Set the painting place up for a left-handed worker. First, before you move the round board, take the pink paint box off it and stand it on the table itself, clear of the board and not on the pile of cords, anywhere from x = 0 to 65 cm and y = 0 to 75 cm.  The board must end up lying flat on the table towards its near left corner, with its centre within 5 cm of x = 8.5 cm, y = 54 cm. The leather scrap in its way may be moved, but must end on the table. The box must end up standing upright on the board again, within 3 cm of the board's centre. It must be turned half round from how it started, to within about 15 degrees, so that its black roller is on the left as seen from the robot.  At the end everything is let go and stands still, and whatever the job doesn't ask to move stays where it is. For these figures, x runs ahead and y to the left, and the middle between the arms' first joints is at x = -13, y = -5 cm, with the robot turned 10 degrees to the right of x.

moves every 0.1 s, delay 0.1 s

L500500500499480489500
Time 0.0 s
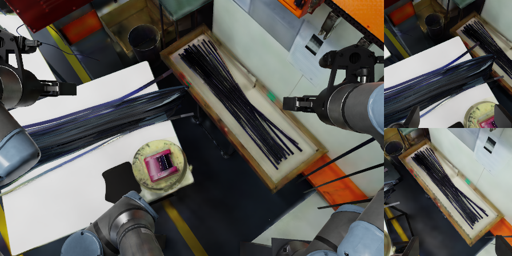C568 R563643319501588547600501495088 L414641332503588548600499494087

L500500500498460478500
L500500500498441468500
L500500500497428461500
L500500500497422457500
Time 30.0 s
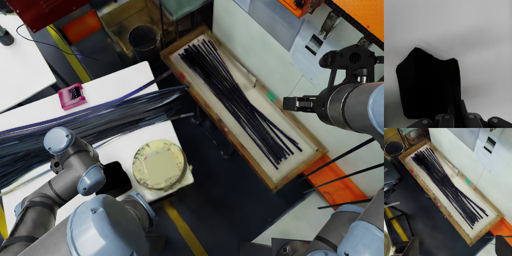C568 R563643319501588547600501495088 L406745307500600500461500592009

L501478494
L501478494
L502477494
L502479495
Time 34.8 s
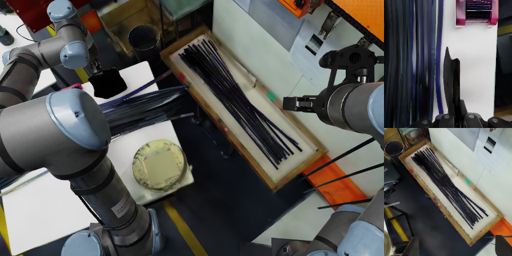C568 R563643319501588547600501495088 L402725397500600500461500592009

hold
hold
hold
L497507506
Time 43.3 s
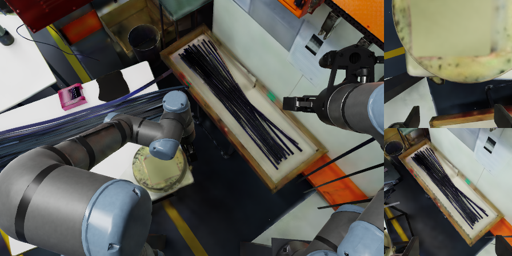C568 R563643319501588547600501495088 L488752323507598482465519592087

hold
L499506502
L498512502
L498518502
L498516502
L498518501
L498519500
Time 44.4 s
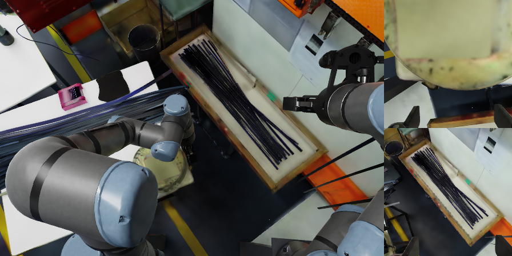C568 R563643319501588547600501495088 L488759324507598482465519592087

L489519496
L485516494
L481511493
L479507492
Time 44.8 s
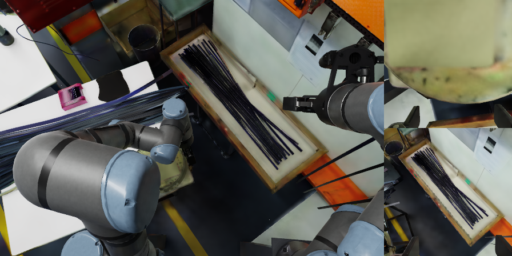C568 R563643319501588547600501495088 L486764323507598482465519592087

L478504491
L477502491
L480500492
L479500492
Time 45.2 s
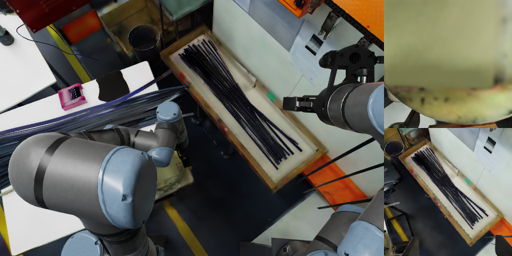C568 R563643319501588547600501495088 L481765321507598482465519592087

L479500492
L478500492
L478500492
L477500491
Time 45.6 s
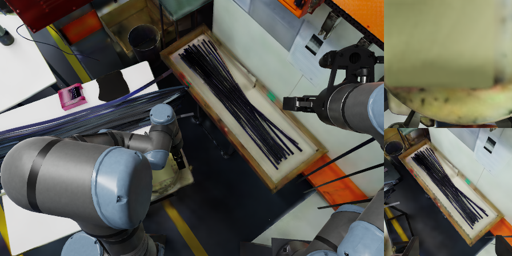C568 R563643319501588547600501495088 L476765319507598482465519592087

L477500491
L476500491
L477500491
L477500491
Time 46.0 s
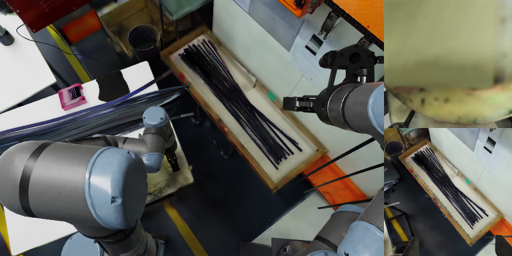C568 R563643319501588547600501495088 L471765317507598482465519592087

L477500491
L476500491
L477500491
L477500491
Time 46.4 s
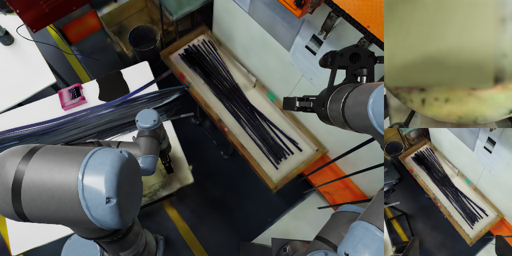C568 R563643319501588547600501495088 L466765315507598482465519592087

L477500491
L477500491
L477500491
L477500491
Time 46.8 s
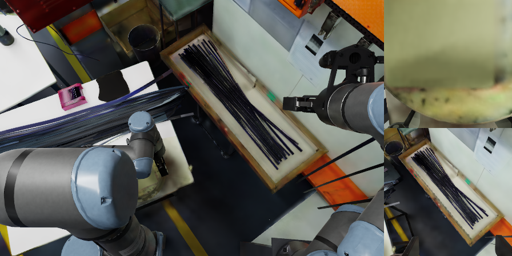C568 R563643319501588547600501495088 L460765313507598482465519592087

L477500491
L477500491
L477500491
L477501491
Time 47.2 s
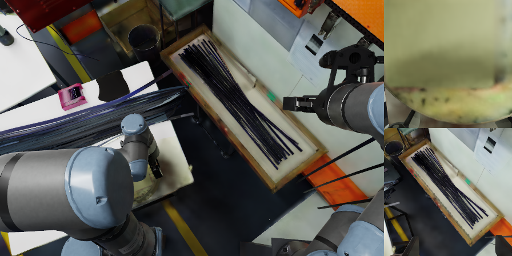C568 R563643319501588547600501495088 L455765311507598482465519592087

L477501491
L477500491
L478500491
L477500491
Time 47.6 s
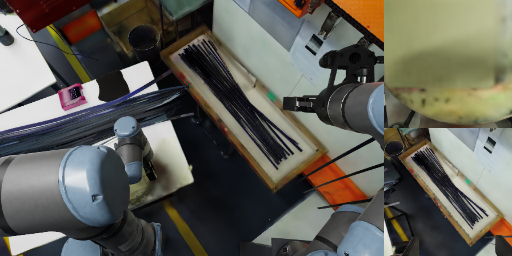C568 R563643319501588547600501495088 L450765309507598482465519592087

L477500491
L476500490
L477500491
L477500491
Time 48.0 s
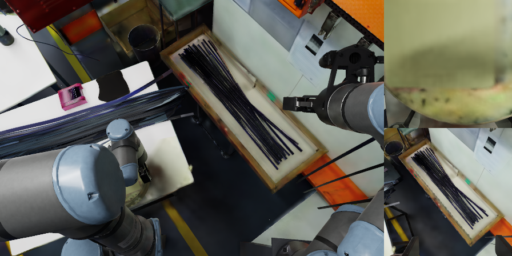C568 R563643319501588547600501495088 L444765307507598482465519592087

L477500491
L477500491
L478500491
L477500491
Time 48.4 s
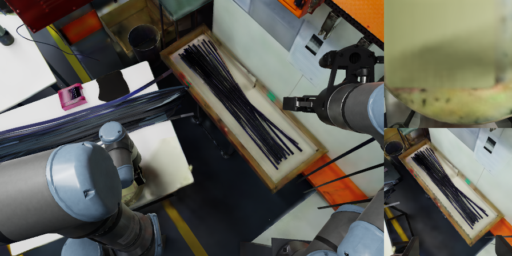C568 R563643319501588547600501495088 L439765305507598482465519592087

L477500491
L477500491
L478500491
L477500491
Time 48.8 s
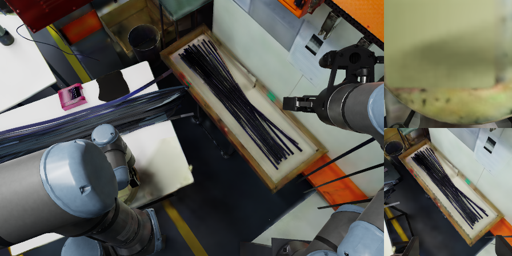C568 R563643319501588547600501495088 L434765303507598482465519592087

L477500491
L477500490
L478500491
L477500491
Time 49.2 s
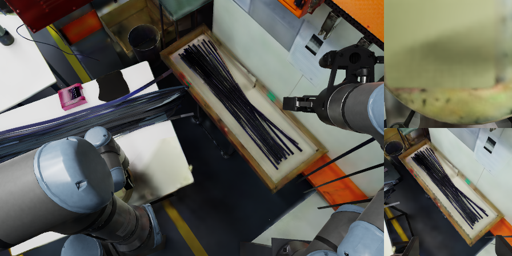C568 R563643319501588547600501495088 L428765301507598482465519592087

L477500491
L477500490
L478500491
L478500491
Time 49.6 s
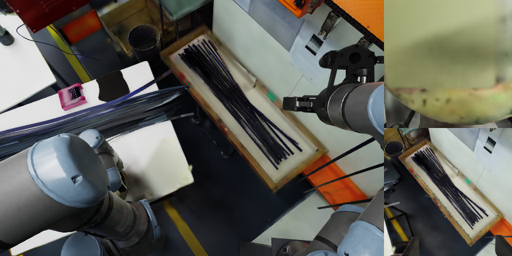C568 R563643319501588547600501495088 L423765299507598482465519592087

L477500491
L477500490
L477500491
L477500491
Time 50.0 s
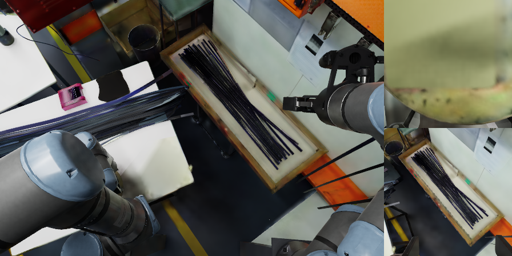C568 R563643319501588547600501495088 L418765297508598482465519592087

L477500491
L477500490
L478500491
L478500491
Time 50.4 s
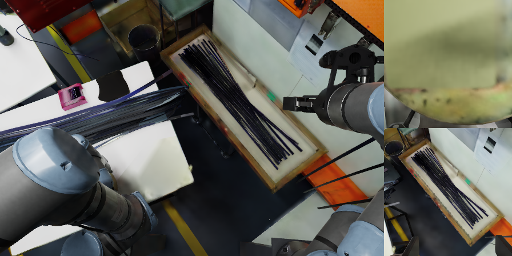C568 R563643319501588547600501495088 L413765295508598482465519592087

L477500491
L477500490
L478500491
L477500491
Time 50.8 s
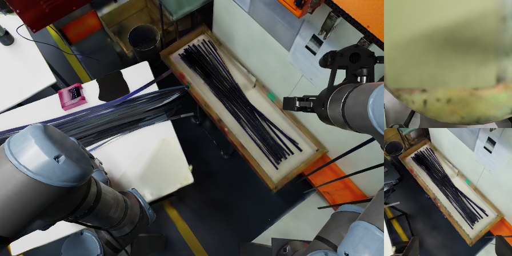C568 R563643319501588547600501495088 L407765293508598482465519592087

L477500491
L477500490
L478501490
L478501490
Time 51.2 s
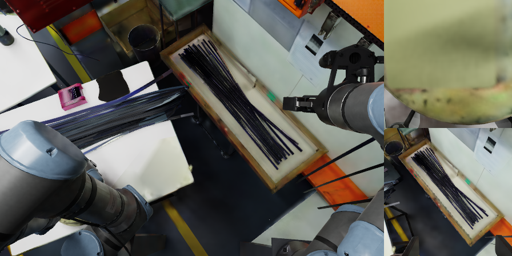C568 R563643319501588547600501495088 L402765291507598482465519592087

L478501490
L477500490
L478500491
L478500491
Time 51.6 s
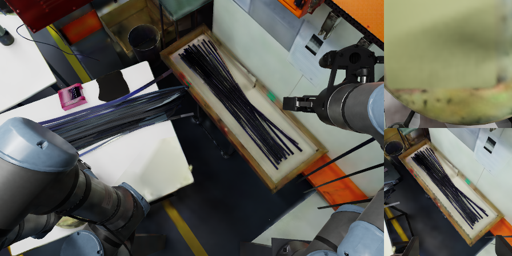C568 R563643319501588547600501495088 L397765288507598482465519592087

L477500491
L476500491
L477500491
L477500491
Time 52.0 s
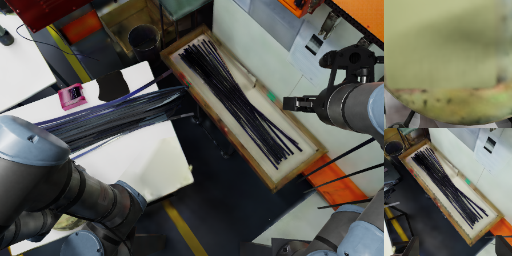C568 R563643319501588547600501495088 L392765286508598482465519592087

L477500491
L476500491
L477500492
L482500494
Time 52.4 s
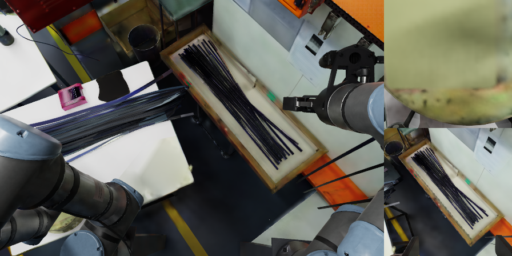C568 R563643319501588547600501495088 L386765284508598482465519592087

L483500494
L485500494
L485500494
L485500494
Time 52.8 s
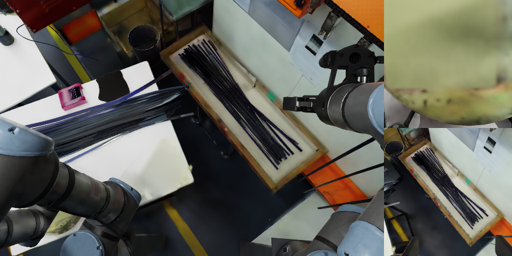C568 R563643319501588547600501495088 L382765283508598482465519592087

L485500494
L486500495
L488500496
L489500496
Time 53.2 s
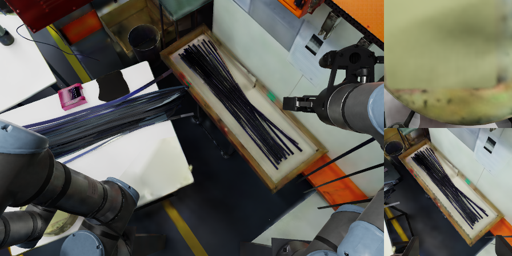C568 R563643319501588547600501495088 L379765282508598482465519592087

L490500496
L491500496
L491500497
L492500497
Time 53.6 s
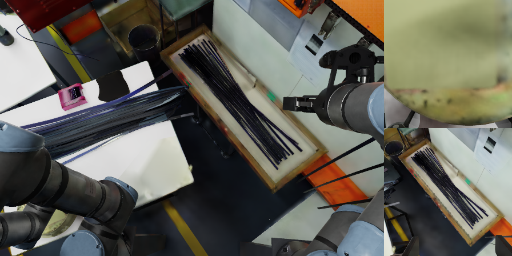C568 R563643319501588547600501495088 L377765281508598482465519592087

L492500497
L493500497
L494500498
L494500498
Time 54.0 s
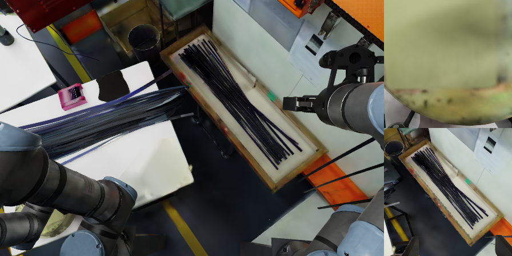C568 R563643319501588547600501495088 L375765280508598482465519592087

L495500498
L495500498
L495500498
L495500498
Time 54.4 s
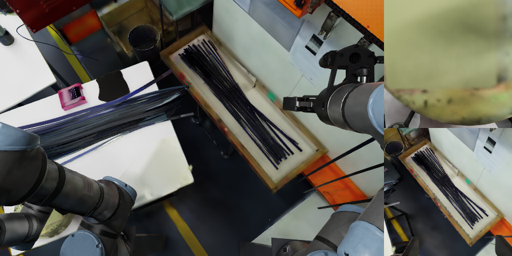C568 R563643319501588547600501495088 L374765280508598482465519592087

L495500498
L495500498
L495500498
L495500498
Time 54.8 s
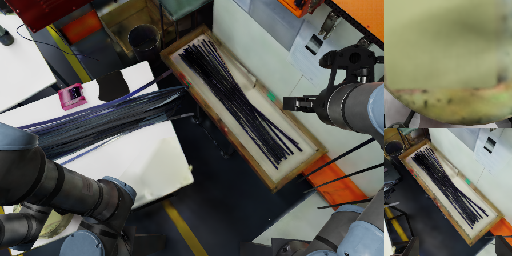C568 R563643319501588547600501495088 L373765279508598482465519592087

L495500498
L496500499
L497500499
L498500499
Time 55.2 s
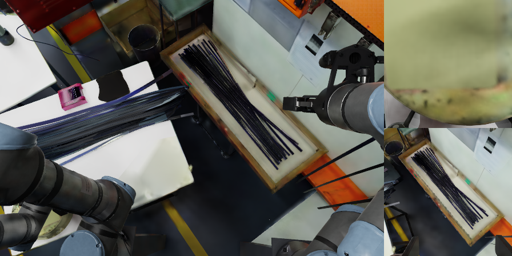C568 R563643319501588547600501495088 L372765279508598482465519592087

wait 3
L502497501
L506493503
L509488504500500500495
L512484505500500500495
L510481504500500500474
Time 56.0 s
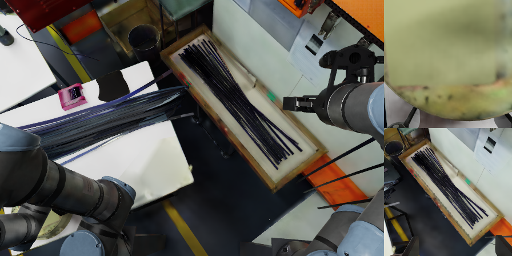C568 R563643319501588547600501495088 L373764279507598482465519592087

L509478503500500500474
L507477502500500500477
L504480502500500500479
L503480502500500500468
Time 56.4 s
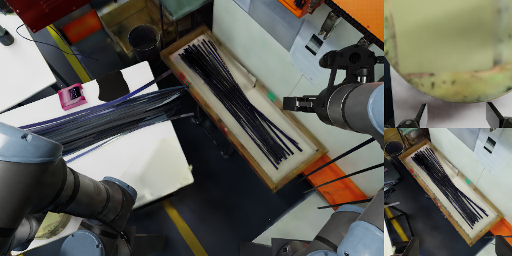C568 R563643319501588547600501495088 L375758280507598482465519591060

L503479501500500500479
L503478501500500500479
L503481501500500500479
L502486501500500500489
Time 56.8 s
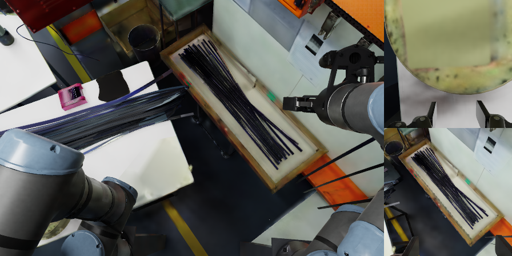C568 R563643319501588547600501495088 L375754280507598482464519591045

L502491501
L502495501
L501498501
hold
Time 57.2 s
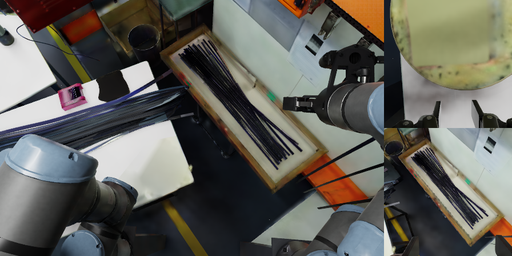C568 R563643319501588547600501495088 L375751280507598482464519591039

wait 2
L498499504
L489496516501500501500
L476492536502500502500
L463489561503500503500
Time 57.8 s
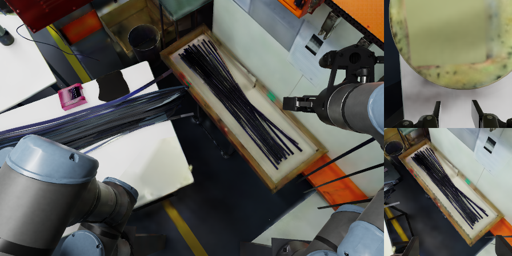C568 R563643319501588547600501495088 L374751282507598482464519592039

L453487589504499504500
L450487617505499505500
L462490598505499504500
L468493618506499504500
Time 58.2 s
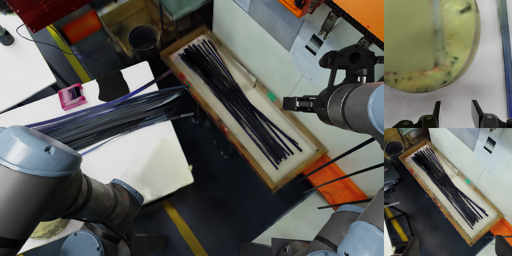C568 R563643319501588547600501495088 L364747300503599485463515592039

L478497636506499503500
L486499612505499502500
L497503631506499502500
L512508643506499502500
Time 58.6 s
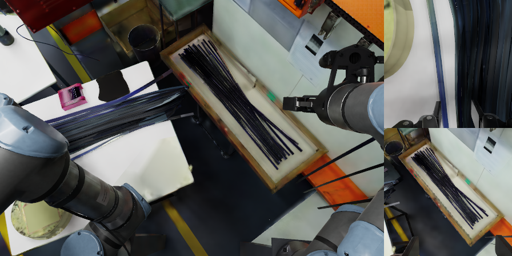C568 R563643319501588547600501495088 L357746332500600490462509592039

L514508615505499501500
L527512625506499501500
L538515624506499500500
L533513597504499500500
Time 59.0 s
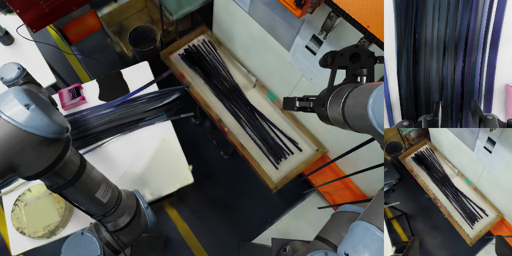C568 R563643319501588547600501495088 L360747359499600495461505592039

L539515595504500499500
L540515582503500499500
L535513566503500499500
L526510546
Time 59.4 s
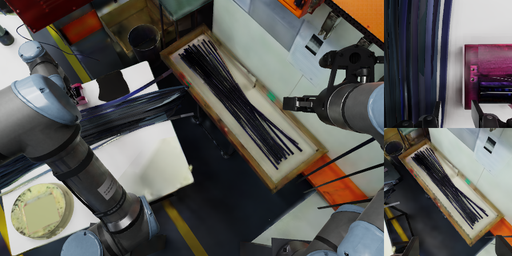C568 R563643319501588547600501495088 L370751385500600499461501592039

L516507527
L509505514
L504503506
L502502503
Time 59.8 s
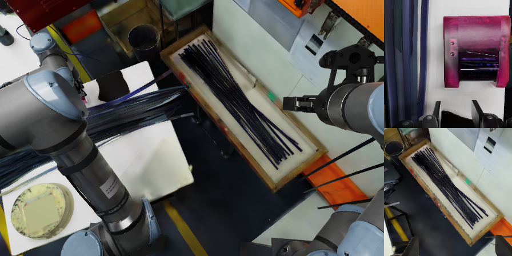C568 R563643319501588547600501495088 L374752392500600500461500592039

L501502501
hold
hold
hold
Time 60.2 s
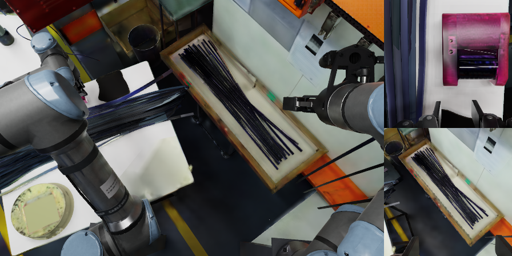C568 R563643319501588547600501495088 L374752392500600500461500592039

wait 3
L499505498
L499511496
L499517494
L498518494
L498520495
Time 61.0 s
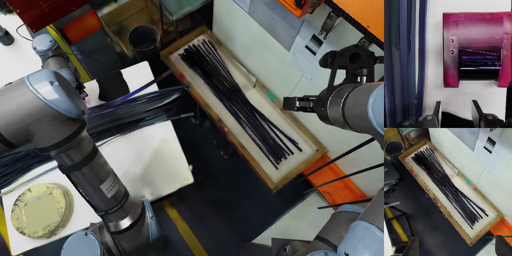C568 R563643319501588547600501495088 L374755392500600500461500592039

L498521496
L498523496
L499520497
L497521497
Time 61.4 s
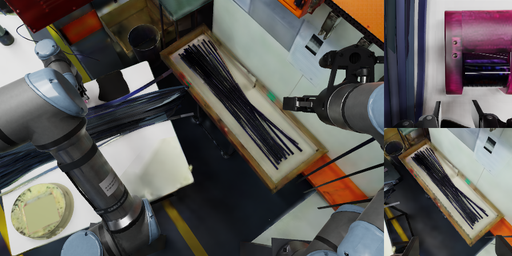C568 R563643319501588547600501495088 L374759391500600500461500592039

L495521496
L492521496
L492519496
L494514497
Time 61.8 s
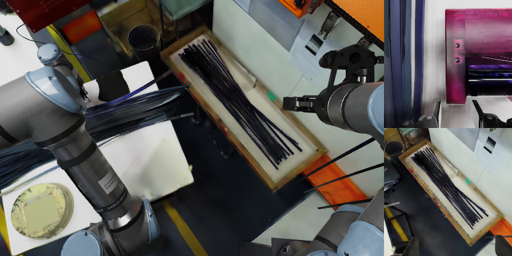C568 R563643319501588547600501495088 L373764390500600500461500592039

L496509498
L498505498500500500460
L499503498500500500460
L499501499500500500460
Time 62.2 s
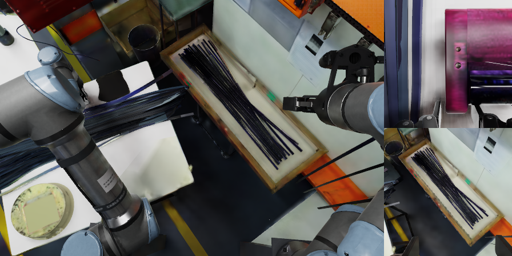C568 R563643319501588547600501495088 L372767390500600500461500592039

hold
L500499500500500500471
L500499500500500500476
L500499500500500500476
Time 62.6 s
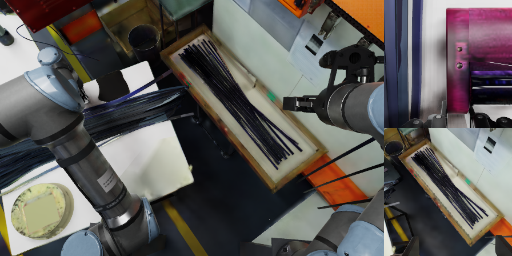C568 R563643319501588547600501495088 L372767389500600500461500592023

L500499500500500500476
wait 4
L500493500
L500488500
L500482501
L500480501
L500478501
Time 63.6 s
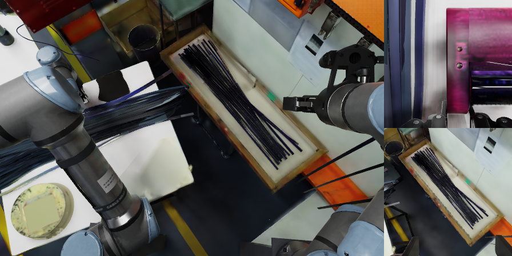C568 R563643319501588547600501495088 L372765389500600500461500592023

L500476501
L499475502
L499476502
L499480502500491500490
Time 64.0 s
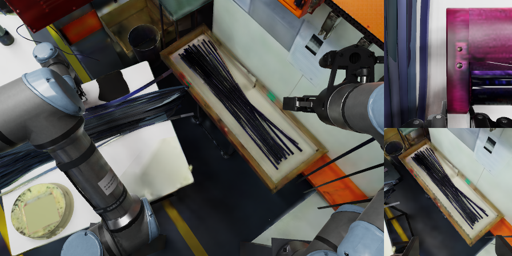C568 R563643319501588547600501495088 L372759389500600500461500592023

L499483502500483500490
L499486502500475500490
L499488502500470500490
L499489502500468500490
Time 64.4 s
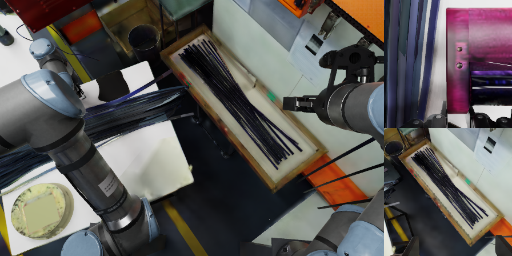C568 R563643319501588547600501495088 L372756389500600499448501586023

L499490502501466500490
L499490502501466501490
L499490502501466501490
L500490502500465501490
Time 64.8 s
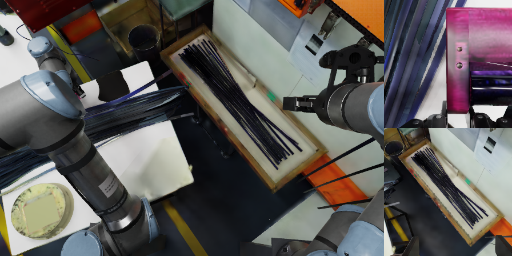C568 R563643319501588547600501495088 L372753389500600500426501568023

L500490501500465500490
L500490501500465500490
L500489502500465500490
L500491502501474500490
